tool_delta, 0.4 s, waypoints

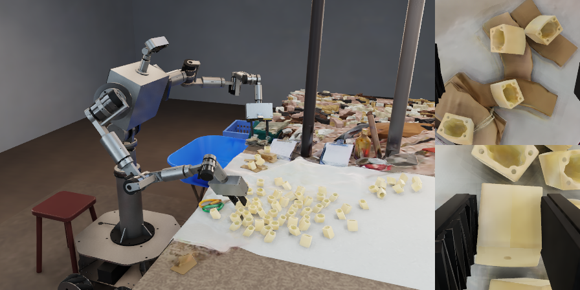R 96 813 1520, 43 82 39, 85 -21 -49, 32. L 228 679 2039, 3 92 -40, -100 -1 -9, 72. Camera 858, 0 34 94, 100 0 0

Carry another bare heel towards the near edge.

R500485441506503490468 L498498500500501500501
